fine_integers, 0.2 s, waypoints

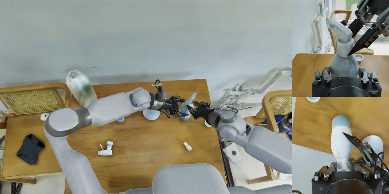R 457 -180 177, 64 31 -71, -46 89 -2, 29. L 463 -185 100, 1 -82 -57, -100 0 0, 65. Camera 51 58 1198, 41 -3 -91, -7 -100 0
45694,-17984,17733,-5704,22947,2085,2863,46282,-18505,10049,16448,-16410,8645,6527

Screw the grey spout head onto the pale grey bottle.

45799,-18003,17716,-5809,22928,2114,5511,46059,-18534,10046,16456,-16409,8662,8776
